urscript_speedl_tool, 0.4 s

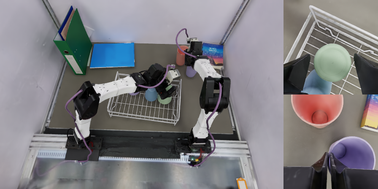R 297 841 687, 8 69 72, 100 -9 -2, 5. L 143 808 471, 76 60 26, 32 0 -95, 85. Camera 970, 0 88 47, 100 0 0

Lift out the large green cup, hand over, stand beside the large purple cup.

speedl(in_tool([-0.001, -0.001, 0.001, 0.00, -0.01, 0.01]), a=5) # right
rq_move(255) # right
speedl(in_tool([-0.005, 0.000, 0.004, 0.00, 0.00, 0.00]), a=5) # left
rq_move(0) # left
